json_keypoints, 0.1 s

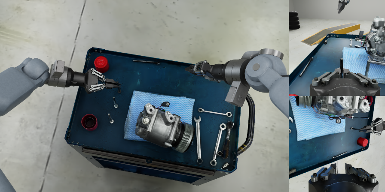R 570 -79 204, 27 58 -77, 0 80 61, 21. L 525 161 71, 15 -92 -37, -99 -16 -1, 7. Camera 129 -8 1160, 32 6 -94, 18 -98 0
{"right": {"points": [537.1, -149.5, 296.3, 569.6, -95.7, 192.1, 569.5, -63.1, 216.9]}, "left": {"points": [507.1, 271.3, 115.4, 511.6, 159.1, 71.0, 538.5, 163.3, 71.3]}}

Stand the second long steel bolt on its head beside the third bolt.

{"right": {"points": [537.1, -149.5, 296.2, 569.5, -96.1, 191.7, 569.5, -62.8, 217.0]}, "left": {"points": [506.3, 272.2, 113.8, 497.5, 158.5, 68.1, 550.0, 166.8, 68.2]}}
